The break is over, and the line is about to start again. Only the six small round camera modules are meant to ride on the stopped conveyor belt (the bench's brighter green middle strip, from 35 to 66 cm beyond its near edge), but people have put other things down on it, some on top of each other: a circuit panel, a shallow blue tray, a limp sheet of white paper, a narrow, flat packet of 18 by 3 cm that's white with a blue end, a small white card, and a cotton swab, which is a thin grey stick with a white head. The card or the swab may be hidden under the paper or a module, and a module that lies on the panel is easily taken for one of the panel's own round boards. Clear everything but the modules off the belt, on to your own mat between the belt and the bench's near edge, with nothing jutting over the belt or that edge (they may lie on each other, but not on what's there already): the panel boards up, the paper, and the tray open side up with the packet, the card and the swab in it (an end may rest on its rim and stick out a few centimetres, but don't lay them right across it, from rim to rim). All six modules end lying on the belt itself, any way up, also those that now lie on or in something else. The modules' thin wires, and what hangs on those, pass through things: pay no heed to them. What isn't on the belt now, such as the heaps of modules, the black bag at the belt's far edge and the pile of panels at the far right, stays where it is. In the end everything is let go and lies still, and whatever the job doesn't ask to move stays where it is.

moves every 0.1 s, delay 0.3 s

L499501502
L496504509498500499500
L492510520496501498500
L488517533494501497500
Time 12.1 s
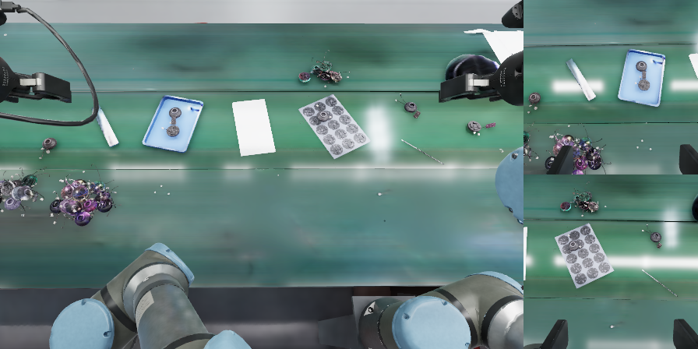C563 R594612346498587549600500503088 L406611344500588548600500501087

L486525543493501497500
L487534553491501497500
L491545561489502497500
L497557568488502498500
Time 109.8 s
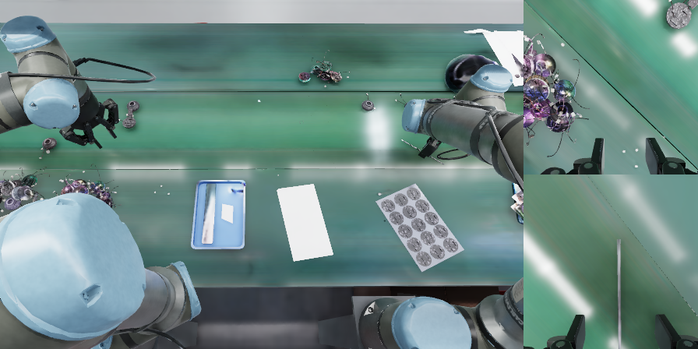C563 R633713380500600500438500422054 L403673361500600500570500571038

R499503498500499500495
R499503498
R499503499
R500503499
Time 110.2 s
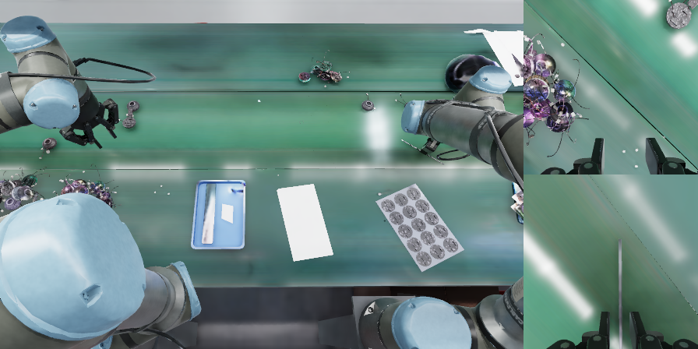C563 R633714380500600500438500421020 L403673361500600500570500571038

R500503499
R500503500
R499504499
R499504499
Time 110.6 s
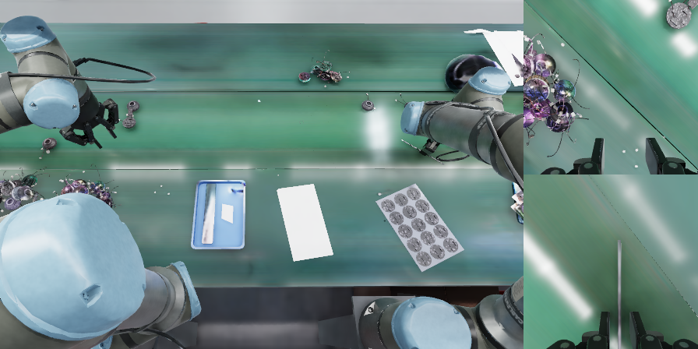C563 R633715380500600500439500421020 L403673361500600500570500571038

R499503499
R500502500
R500502499
R500502499
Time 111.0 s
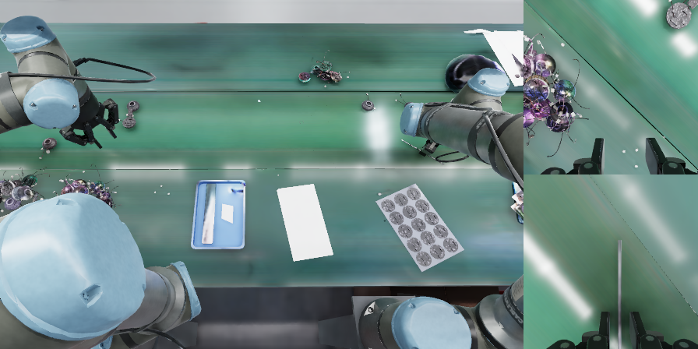C563 R633716380500600500439500421020 L403673361500600500570500571038

R499502500
R499502499
R499502499
R500502499
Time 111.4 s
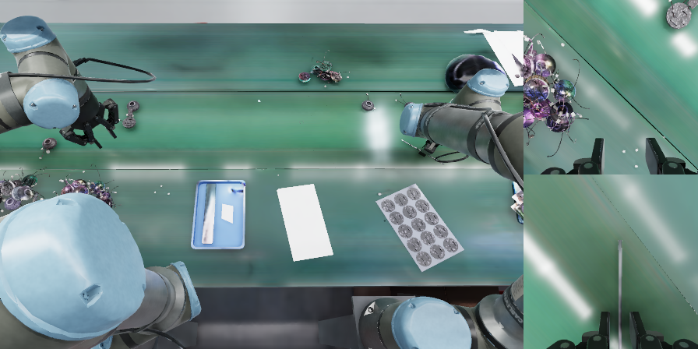C563 R633716380500600500439500421020 L403673361500600500570500571038

R500502500
R500502500
R499502500
R500500500
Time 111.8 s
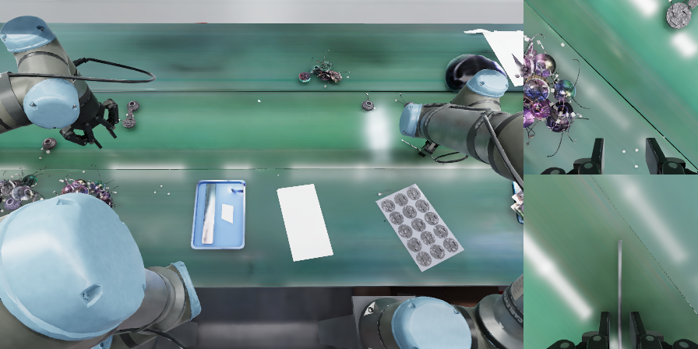C563 R633717380500600500439500421020 L403673361500600500570500571038

hold
hold
hold
hold
R500500500500500500480
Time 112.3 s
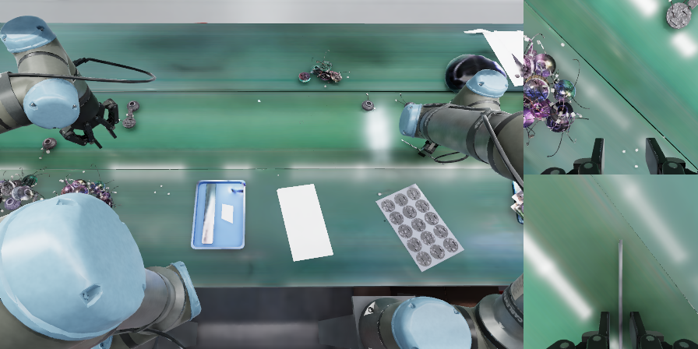C563 R633717380500600500439500421020 L403673361500600500570500571038

R500500500500500500480
R500500500500500500481
hold
hold
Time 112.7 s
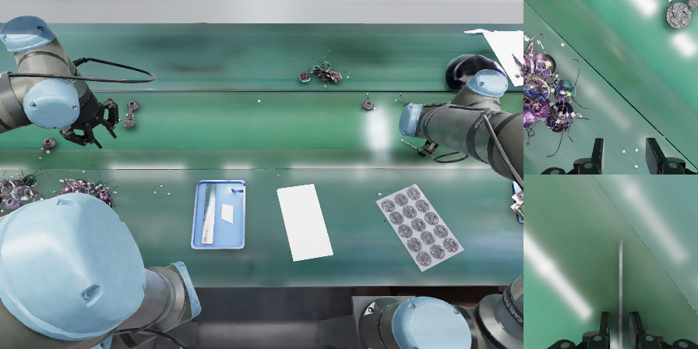C563 R633717380500600500439500421011 L403673361500600500570500571038

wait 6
R500495500
R500490500
R488473496
R476459493
R478467494
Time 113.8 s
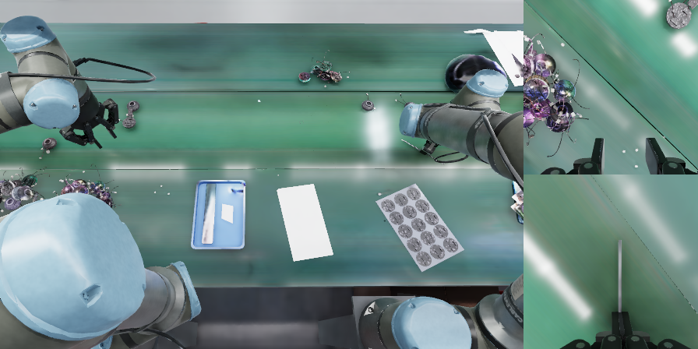C563 R633716380500600500439500421002 L403673361500600500570500571038

R491486497
hold
hold
R495500501500498500498
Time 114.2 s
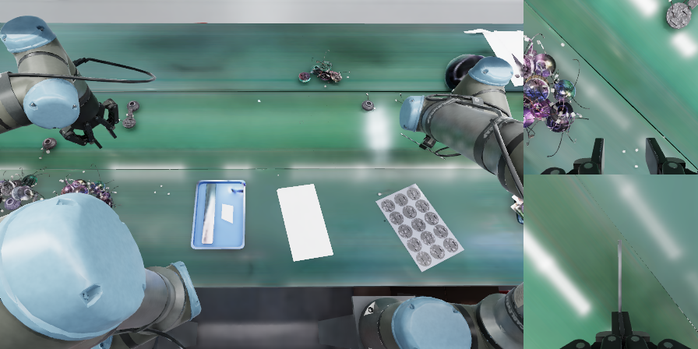C563 R627705378500600500439500421002 L403673361500600500570500571038

R480501505500492500498
R457502510500483500498
R433502514500474500498
R412502514500466500498
R395502510500460500498
R381503502500454500498
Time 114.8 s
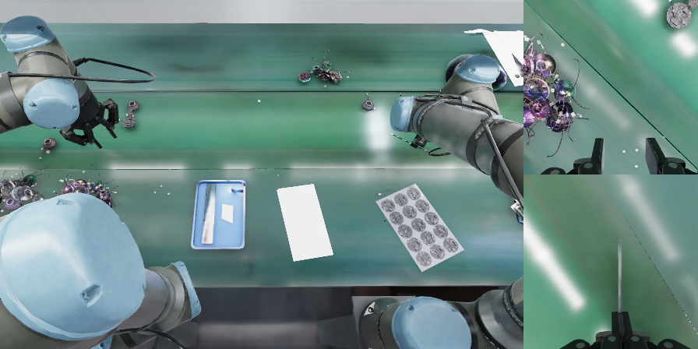C563 R618706380500600500450500414002 L403673361500600500570500571038

R372504492500450500498
R366504479500447500498
R366504466500446500498
R369504452500445500498
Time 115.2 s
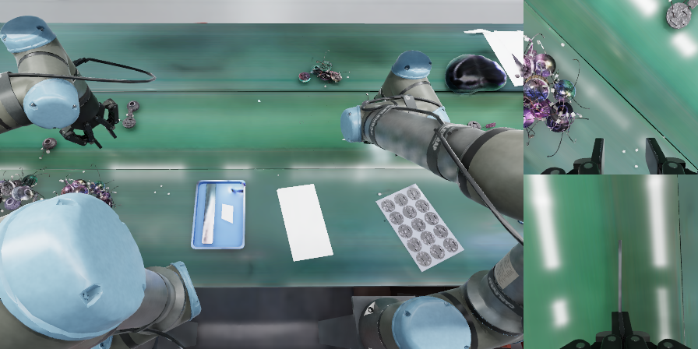C563 R579707383500600500499500400002 L403673361500600500570500571038

R377504441500446500498
R388503433500448501498
R402503429500451501498
R416503428500455501498
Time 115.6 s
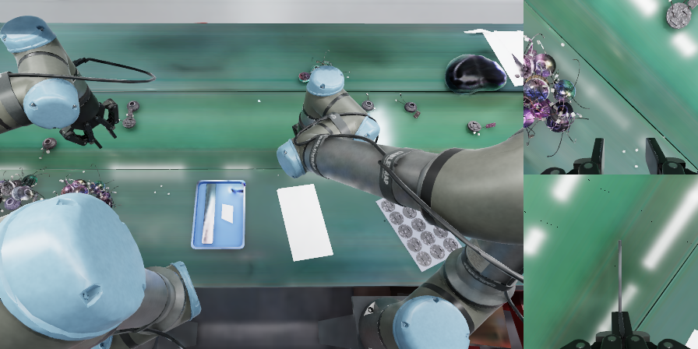C563 R531709369501600500563499422002 L403673361500600500570500571038

R431503431500461500498
R448502441500468500498
R463501454500476500498
R479500471500485500498
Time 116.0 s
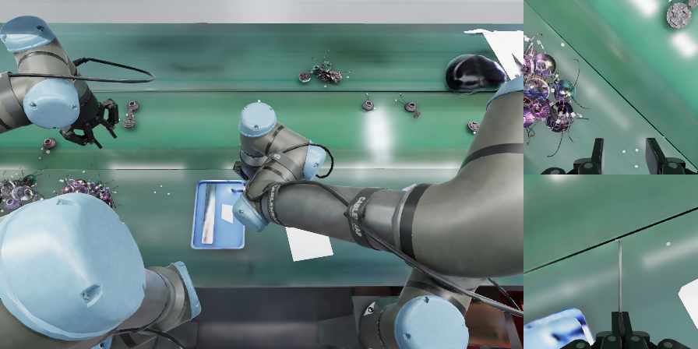C563 R496711344500600500596500472002 L403673361500600500570500571038

R490499487500494500498
R498499496
hold
hold
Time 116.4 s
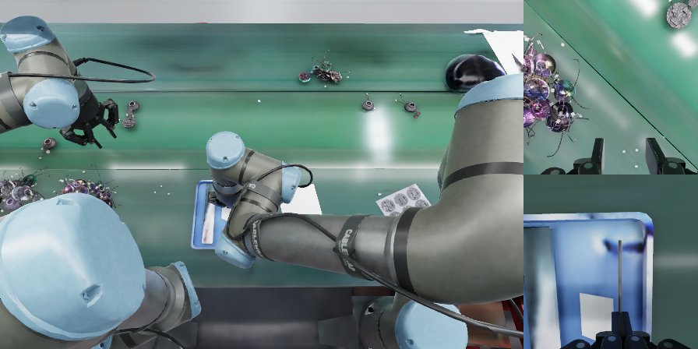C563 R484711328500600500600500500002 L403673361500600500570500571038

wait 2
R500501499
R501502499
R501502499
R501502499
R500503498
R500503498
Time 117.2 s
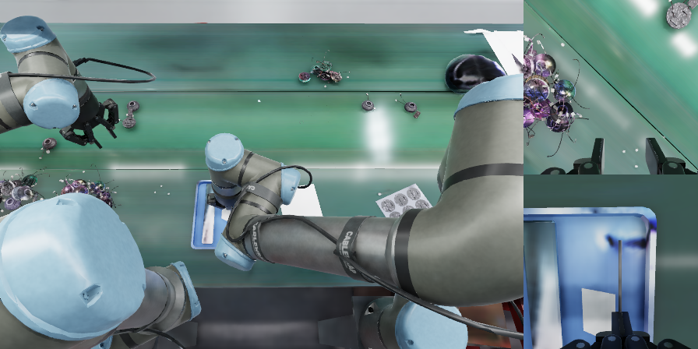C563 R484711328500600500600500500002 L403673361500600500570500571038

R501503499
R501503500
R500504500
R500504500
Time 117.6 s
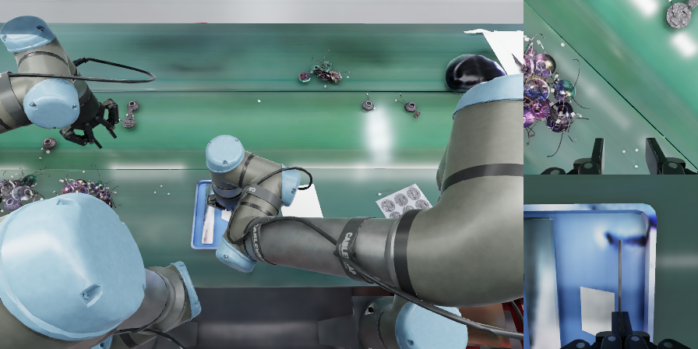C563 R484712327500600500600500500002 L403673361500600500570500571038

R500504500
R500504500
R500504500
R500504500
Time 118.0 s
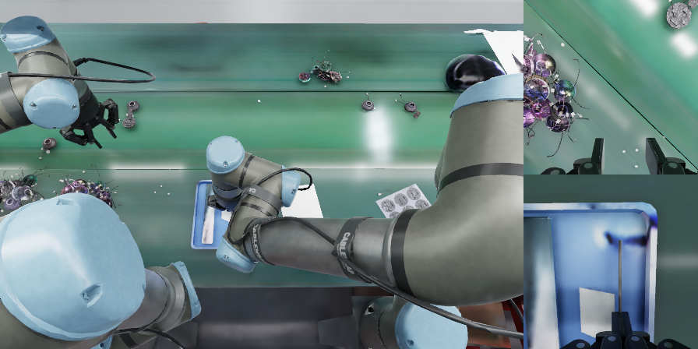C563 R484713327500600500600500500002 L403673361500600500570500571038

R500503500
R500504500
R501503500
R501503500
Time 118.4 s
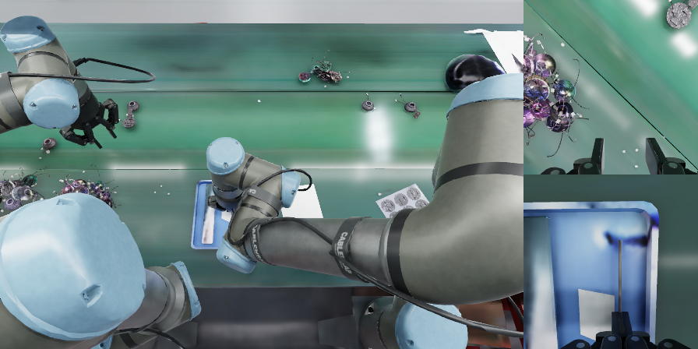C563 R484714327500600500600500500002 L403673361500600500570500571038

hold
hold
hold
R500500500500501500514
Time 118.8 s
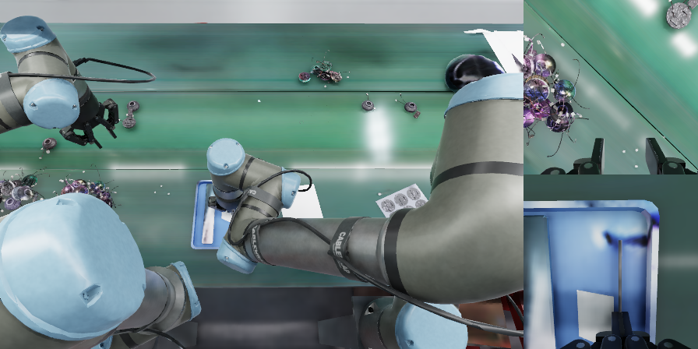C563 R484715327500600500600500500002 L403673361500600500570500571038

R500500500500501500509
R500500500500501500509
hold
R500493500
R500486500
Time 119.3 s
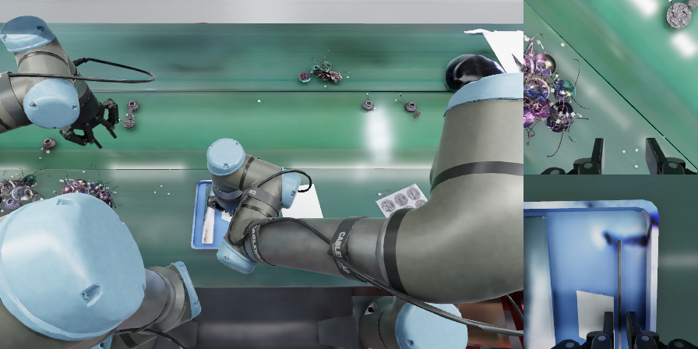C563 R484715327500600500600500500013 L403673361500600500570500571038

R507475504
R513469508
R512477508
R504489504
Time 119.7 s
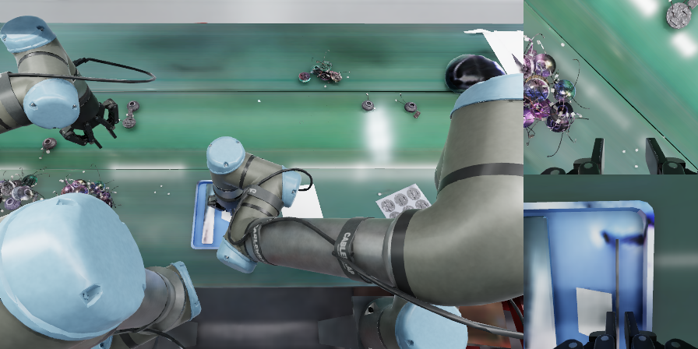C563 R485712327501600500600499500011 L403673361500600500570500571038

hold
hold
hold
hold
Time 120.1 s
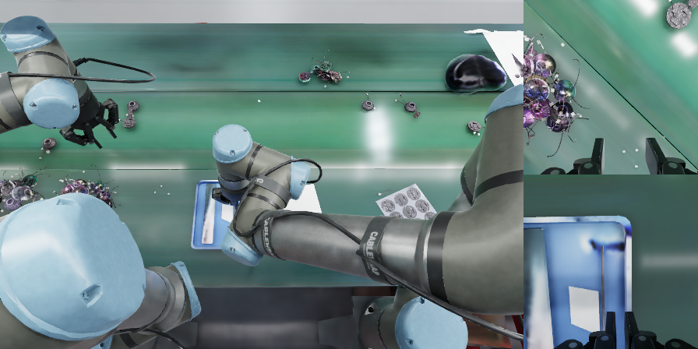C563 R488705329500600500600500500011 L403673361500600500570500571038

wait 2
R505498505500501500500
R519493520500506500500
R540485539500513500500
R563477556500520501500
R584472564500525501500
R603468564500528500500
R616465557500530500500
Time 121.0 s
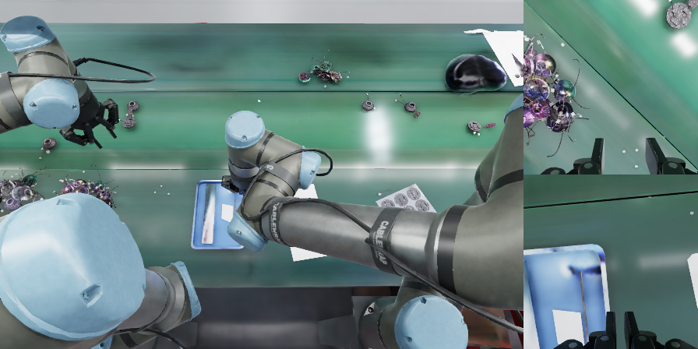C563 R497702338501600500599499489011 L403673361500600500570500571038

R624464545501531500500
R624466531501530500500
R616468517500528500500
R599473505500524500500
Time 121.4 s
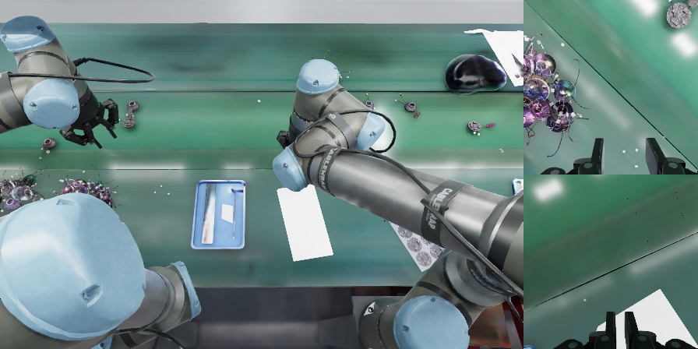C563 R534691360500600500589500455011 L403673361500600500570500571038

R577479498500518500500
R548487496500511500500
R522494499500505500500
R505498500
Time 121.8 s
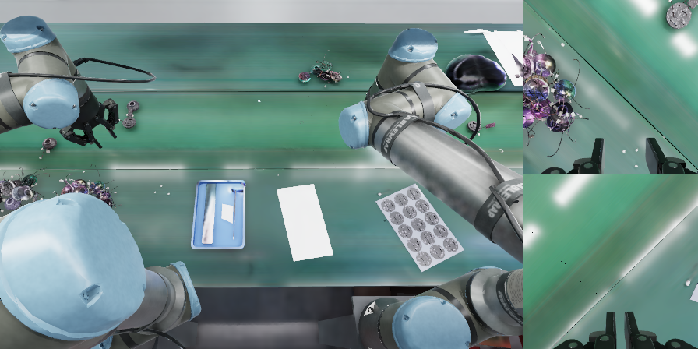C563 R574680367500600500569500428011 L403673361500600500570500571038

hold
hold
hold
hold
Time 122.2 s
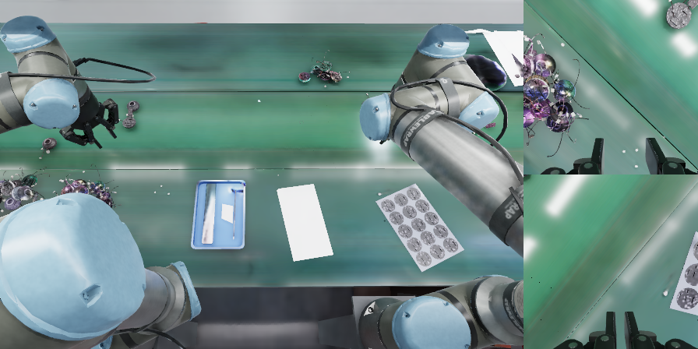C563 R583678366500600500564500423011 L403673361500600500570500571038

hold
hold
hold
hold
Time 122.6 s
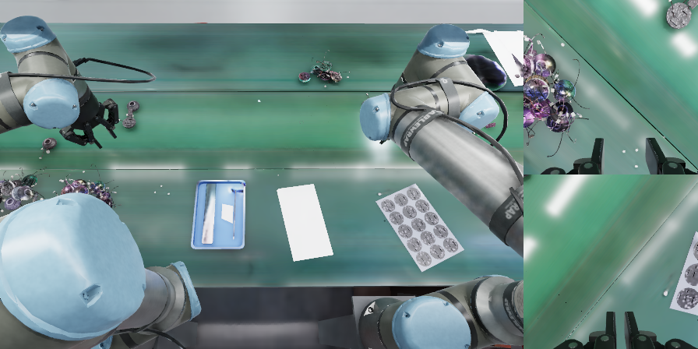C563 R583678366500600500564500423011 L403673361500600500570500571038

hold
hold
hold
hold
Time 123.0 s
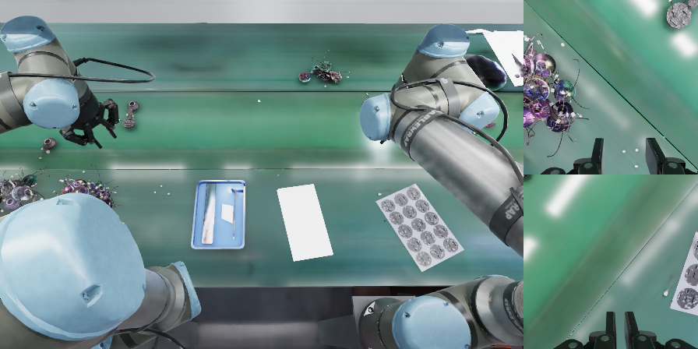C563 R583678366500600500564500423011 L403673361500600500570500571038

hold
hold
hold
hold
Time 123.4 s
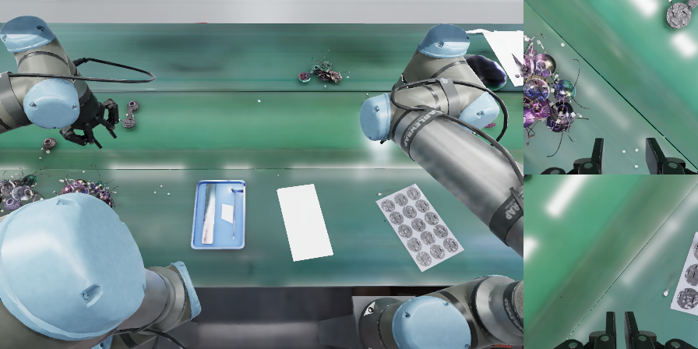C563 R583678366500600500564500423011 L403673361500600500570500571038

done
